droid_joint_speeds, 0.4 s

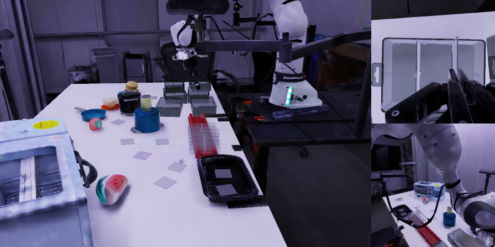R joints -23 27 -12 -127 -3 137 -28, 359 -296 78, -33 5 -94, 7 100 3, 7. Camera 500 1313 534, -4 -92 -38, -100 5 0

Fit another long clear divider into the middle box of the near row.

[0.00, 0.00, 0.00, -0.01, -0.01, 0.02, 0.01, 1.00]
